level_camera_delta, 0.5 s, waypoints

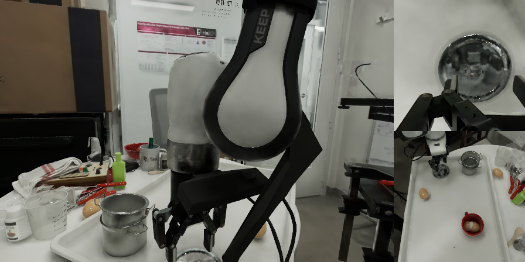R -7 291 347, -1 100 -1, -87 -2 -50, 69. Camera 331, 0 18 98, 100 -1 0

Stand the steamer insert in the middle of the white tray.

R416399543498449506501
